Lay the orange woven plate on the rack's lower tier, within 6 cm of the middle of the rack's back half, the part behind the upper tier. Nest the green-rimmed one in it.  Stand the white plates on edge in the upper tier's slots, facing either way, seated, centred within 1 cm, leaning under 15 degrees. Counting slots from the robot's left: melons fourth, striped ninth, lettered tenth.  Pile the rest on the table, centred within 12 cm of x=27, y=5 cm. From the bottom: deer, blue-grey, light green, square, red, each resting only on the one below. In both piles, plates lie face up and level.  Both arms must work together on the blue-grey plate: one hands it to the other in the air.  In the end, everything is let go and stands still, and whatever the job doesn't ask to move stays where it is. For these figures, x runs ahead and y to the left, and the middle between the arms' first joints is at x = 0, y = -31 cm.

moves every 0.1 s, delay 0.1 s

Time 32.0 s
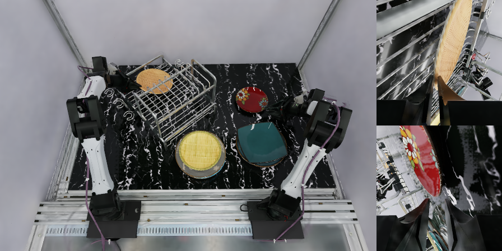C560 R594733405438553558537585461019 L442721432559562552548421539006

R511468505508501498500 L503502496498502497496
R511468506508501498500 L503502496498502497496
R511469506508501498500 L503502496498502497496
R511472506508501497500 L503502496498502497496
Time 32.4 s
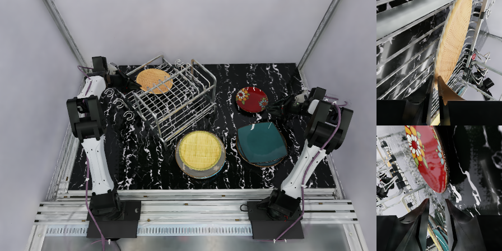C560 R594731405438553558536585461019 L442721432559562552548421539006

R511474506508501497500 L503502496498502497496
R511476506508501497500 L503502496498502498496
R511478506507501497500 L502502496498502498496
R511478506508501497500 L502501497
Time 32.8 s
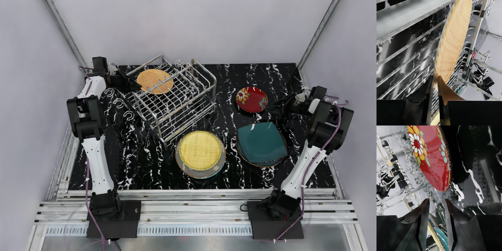C560 R594730405438553558536585461019 L443722432560561551548421539006

R511478506508501497500 L501501497
R511478506508501497500 L501501496
R511479506508501497500 L501501496
R511478506508502498500 L501501496
R511478506508502498500 L501501496
R511478507508502498500 L501501496
R511478506508502498500 L501501496
R511478506508502497500 L501501496
R511478506508502498500 L501501496
